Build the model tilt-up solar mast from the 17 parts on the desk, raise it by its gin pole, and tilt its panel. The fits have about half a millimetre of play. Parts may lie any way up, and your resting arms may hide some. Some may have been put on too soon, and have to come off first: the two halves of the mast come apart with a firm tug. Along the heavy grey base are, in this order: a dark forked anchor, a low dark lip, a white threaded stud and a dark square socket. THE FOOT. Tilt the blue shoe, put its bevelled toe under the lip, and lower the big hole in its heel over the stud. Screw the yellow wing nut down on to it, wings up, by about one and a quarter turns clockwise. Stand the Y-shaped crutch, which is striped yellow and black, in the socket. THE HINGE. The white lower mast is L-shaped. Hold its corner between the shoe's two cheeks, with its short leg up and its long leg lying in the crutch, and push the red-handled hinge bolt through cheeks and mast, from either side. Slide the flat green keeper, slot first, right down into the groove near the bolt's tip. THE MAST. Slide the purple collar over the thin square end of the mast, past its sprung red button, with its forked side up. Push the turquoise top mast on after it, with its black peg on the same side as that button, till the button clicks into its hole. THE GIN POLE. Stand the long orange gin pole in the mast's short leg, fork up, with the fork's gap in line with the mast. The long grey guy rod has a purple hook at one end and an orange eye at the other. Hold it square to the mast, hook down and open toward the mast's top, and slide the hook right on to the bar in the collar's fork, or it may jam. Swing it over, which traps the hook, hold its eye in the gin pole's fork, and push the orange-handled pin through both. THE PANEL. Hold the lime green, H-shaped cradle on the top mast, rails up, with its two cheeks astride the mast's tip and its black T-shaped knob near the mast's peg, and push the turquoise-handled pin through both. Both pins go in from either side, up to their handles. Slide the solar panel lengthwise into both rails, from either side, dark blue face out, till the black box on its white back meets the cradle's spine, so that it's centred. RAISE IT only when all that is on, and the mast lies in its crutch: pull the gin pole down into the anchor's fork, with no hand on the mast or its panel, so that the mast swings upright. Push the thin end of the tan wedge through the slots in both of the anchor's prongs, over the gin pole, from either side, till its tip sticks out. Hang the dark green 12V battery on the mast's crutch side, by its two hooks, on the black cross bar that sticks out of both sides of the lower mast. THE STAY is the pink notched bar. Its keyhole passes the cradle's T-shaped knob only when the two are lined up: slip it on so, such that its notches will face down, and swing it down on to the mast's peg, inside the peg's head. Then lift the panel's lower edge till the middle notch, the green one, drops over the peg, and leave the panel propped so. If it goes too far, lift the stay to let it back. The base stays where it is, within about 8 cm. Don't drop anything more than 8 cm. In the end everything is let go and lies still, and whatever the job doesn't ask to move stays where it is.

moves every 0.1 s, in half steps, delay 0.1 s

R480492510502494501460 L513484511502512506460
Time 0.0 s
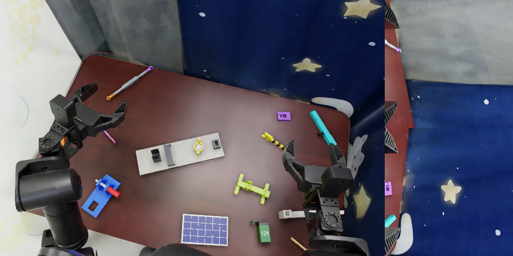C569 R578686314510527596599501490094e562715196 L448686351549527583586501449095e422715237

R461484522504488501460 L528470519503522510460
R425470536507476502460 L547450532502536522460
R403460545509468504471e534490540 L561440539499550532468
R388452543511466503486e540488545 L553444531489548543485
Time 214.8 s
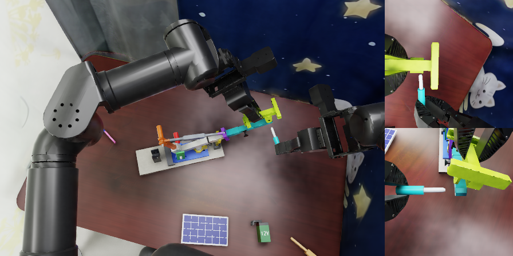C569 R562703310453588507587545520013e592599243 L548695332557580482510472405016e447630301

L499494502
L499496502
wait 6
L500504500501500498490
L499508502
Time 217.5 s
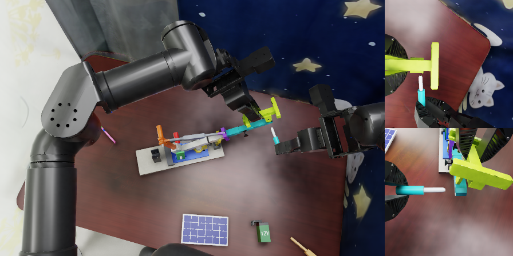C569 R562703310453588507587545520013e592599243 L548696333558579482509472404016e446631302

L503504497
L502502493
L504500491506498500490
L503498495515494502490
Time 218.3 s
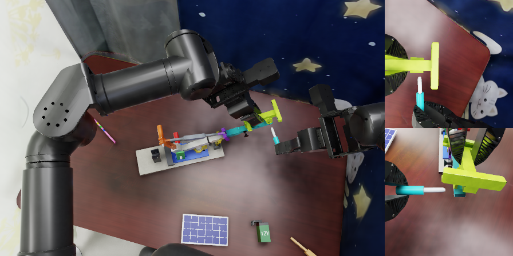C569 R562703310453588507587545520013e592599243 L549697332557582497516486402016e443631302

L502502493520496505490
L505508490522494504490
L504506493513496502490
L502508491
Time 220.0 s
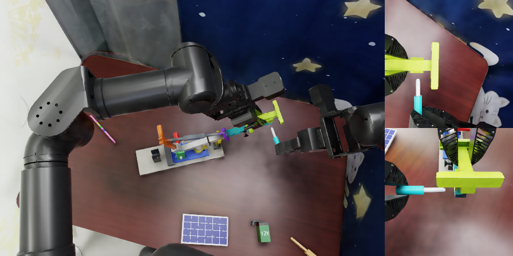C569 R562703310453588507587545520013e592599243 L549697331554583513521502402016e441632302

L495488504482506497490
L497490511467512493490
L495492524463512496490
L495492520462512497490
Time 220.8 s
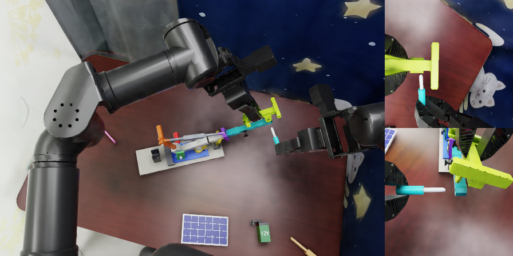C569 R562703310453588507587545520013e592599243 L548695333557580482510471405016e447631302

L502496501
L502496501
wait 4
L501502502501500498490
L502506501
L500508500
L500504500
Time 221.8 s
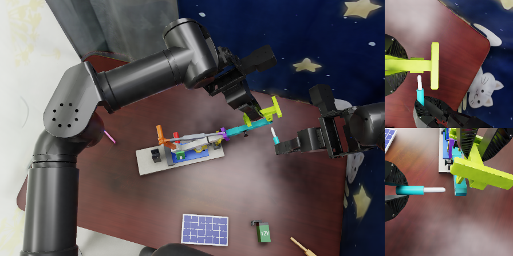C569 R562703310453588507587545520013e592599243 L548695333558580482510472405016e447631302

hold
hold
L499502498501500498490
L498500499
L499500498
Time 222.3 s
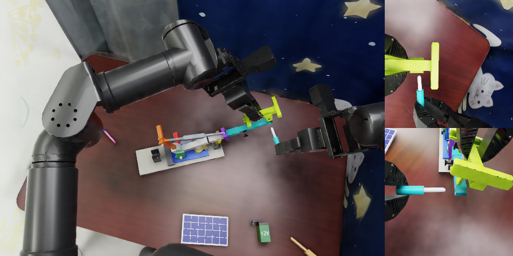C569 R562703310453588507587545520013e592599243 L548695333558579483510472404016e446631302

L502500499
L502504499
L502506499
L502506501
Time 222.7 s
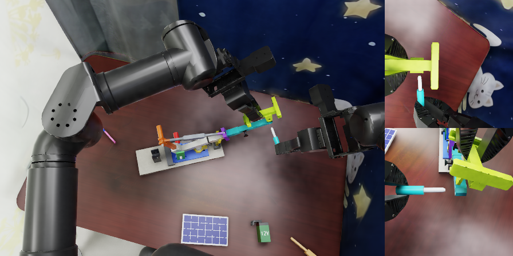C569 R562703310453588507587545520013e592599243 L548695333559579483509472404016e446632302

L502506501
L501506498
L500504494
L502502491507498502490
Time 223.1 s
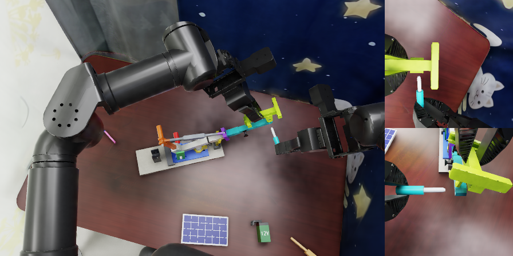C569 R562703310453588507587545520013e592599243 L549696333559579483509472404016e446632302

L500500494515494502490
L500500492518494503490
L499500490516496504490
L501500489516496504490
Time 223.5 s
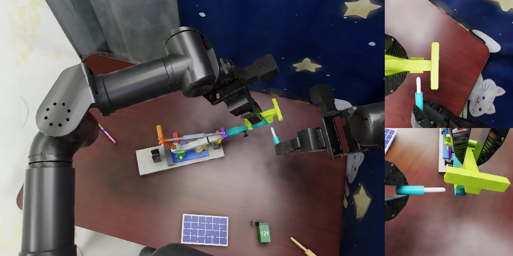C569 R562703310453588507587545520013e592599243 L549696332557582494514483403016e443632302

L500500492518494503490
L500506492522494504490e488516503
L502510493524494503490e492522502
L501508489513496502490
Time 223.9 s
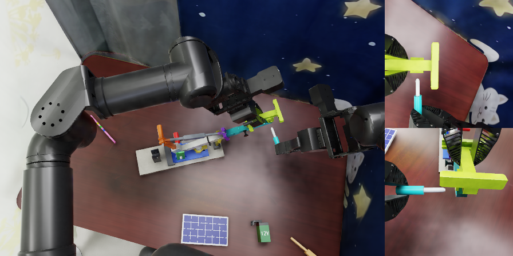C569 R562703310453588507587545520013e592599243 L550696332555583509519498402016e442633302

L498508492
L497508497
L497508497
L497508497
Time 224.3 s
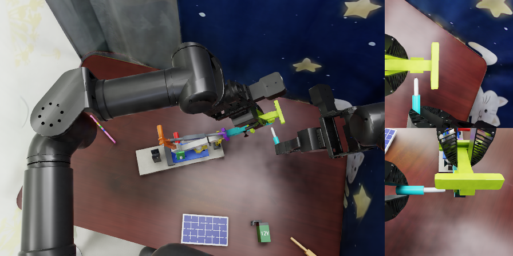C569 R562703310453588507587545520013e592599243 L550696331555583513521502402016e441634302

L497508497
L497508497
L497506497
L497506497
L498506499
L498506499
L498506499
L498506499
L498506499
L496496499
L496486499
L493486504483506499490
L493488512467512495490
L492488523463512494490
L494488523463512496490
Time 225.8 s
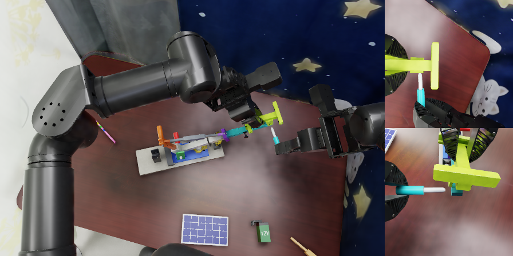C569 R562703310453588507587545520013e592599243 L548696330556583494513484402016e443633302

L497488520482504497490
L501490516
L502490508
L502490506
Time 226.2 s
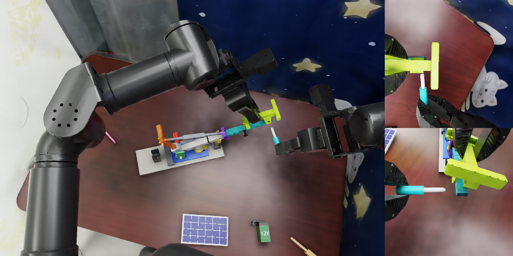C569 R562703310453588507587545520013e592599243 L547696332556581482509472405016e447632302

L502490506
L502490506
L503492503
L501494504
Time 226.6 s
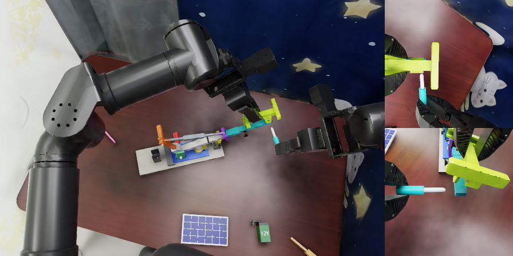C569 R562703310453588507587545520013e592599243 L548695332557580482509472404016e447632302

hold
hold
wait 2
L500502500499500498490
L501506502501498496490
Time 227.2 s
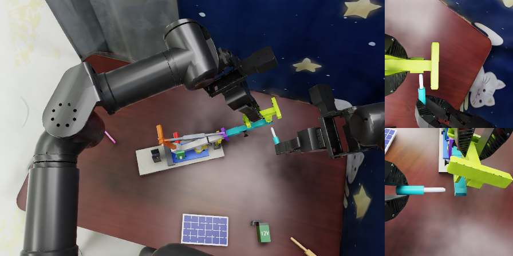C569 R562703310453588507587545520013e592599243 L548694333557580483509473404016e446632302

L500508500
L501506496
L501502498
hold
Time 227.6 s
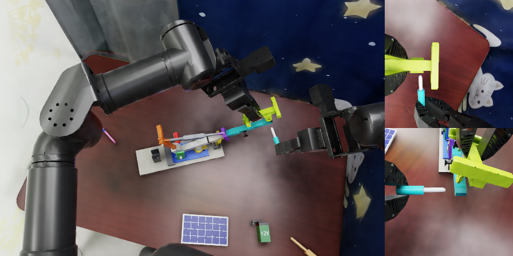C569 R562703310453588507587545520013e592599243 L548695333559579484510473404016e445633302

L501504498
L501504498
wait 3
L499498498
hold
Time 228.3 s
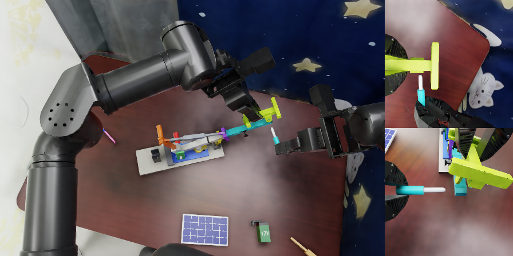C569 R562703310453588507587545520013e592599243 L548695333559579483510473404016e445633302

hold
L501502502
L501504502
L501506502
L501508502
L502508501
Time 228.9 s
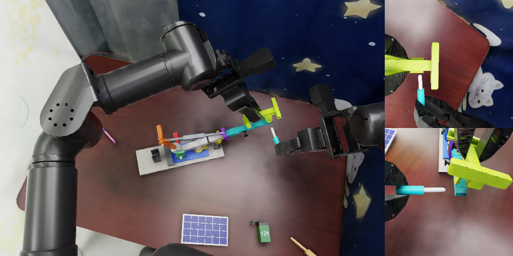C569 R562703310453588507587545520013e592599243 L548695333559579483510473404016e445633302

L503506497
L502504493
L502504491507498502490
L500502492513496502490
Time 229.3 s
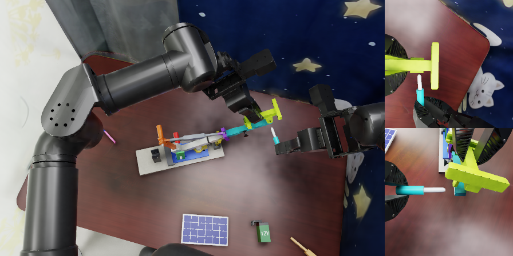C569 R562703310453588507587545520013e592599243 L549696332559580485510474404016e445634302

L501500489516496504490
L501500489516496504490
L501500489518496503490
L500502492518494503490
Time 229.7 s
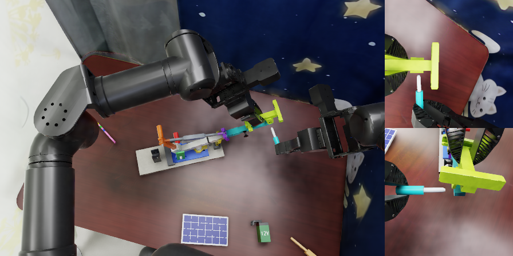C569 R562703310453588507587545520013e592599243 L549696331557582497515487402016e442634302

L502506491520494505490
L504510493522492504490
L502508491511496503490e499518502
L500504494
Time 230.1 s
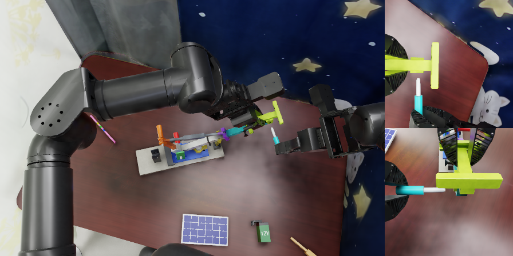C569 R562703310453588507587545520013e592599243 L549697331554583513520501402016e441635303

hold
hold
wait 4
L504510501502502499490
L507520502
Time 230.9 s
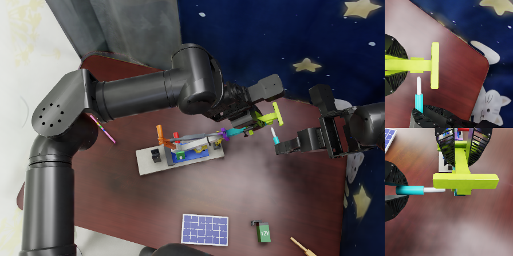C569 R562703310453588507587545520013e592599243 L549698331554583513520502402016e441637303

L505516496
L501508496
hold
hold
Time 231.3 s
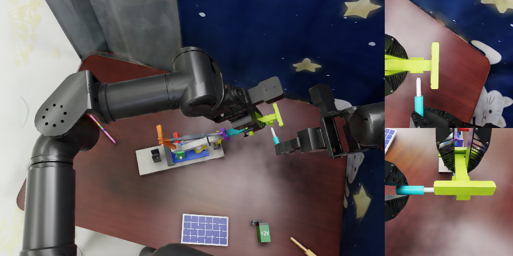C569 R562703310453588507587545520013e592599243 L550700331554583513520502402016e441638303

R495502506504504499490
R493504510506508498490
R495504506504504499490
R499502502
R499500504
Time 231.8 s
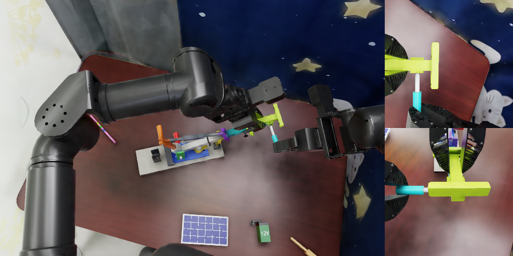C569 R561704311454588511588544518013e592599242 L550700330555583513519502402016e441638303

R499500504
R499500504
R499502504
R497502505
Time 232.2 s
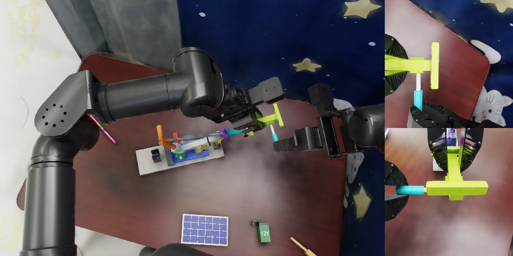C569 R561703312454588511588543518013e592599242 L550700330555583513520503402016e441638303

R497500505
R497500505
R497500505 L498498501
R497500505 L498500501
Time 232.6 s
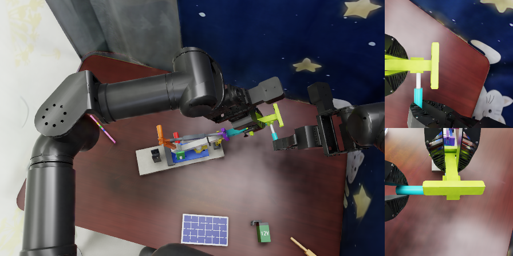C569 R561704313454588511588543518013e591599243 L550700330555583513520503402016e441638303

R497500505 L500502500
R498500507 L502500499
R498500509
R497500505
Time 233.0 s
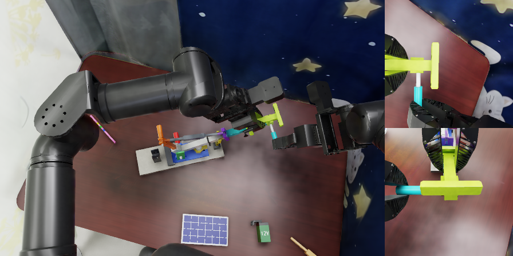C569 R560704314454588511588543518013e591600244 L550700331555583513520502402016e441638303

hold
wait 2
R498500507
R497500511
R498500513
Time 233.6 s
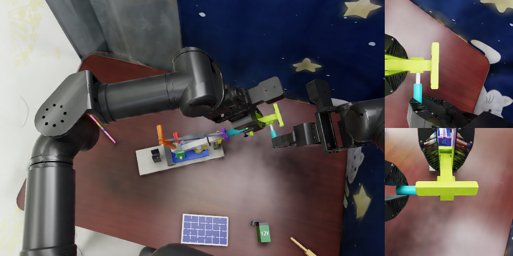C569 R560704315454588511588543518013e590600245 L550700330555583513520502402016e441638303

R498500513
R496500516
R496498516
R498498513498502501490
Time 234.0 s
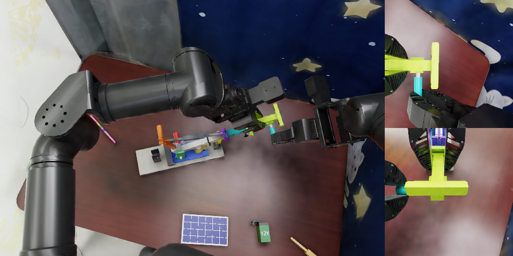C569 R560704318454588511588543518013e588601247 L550700330555583513520502402016e441638303

R498500513
R499500511
hold
hold
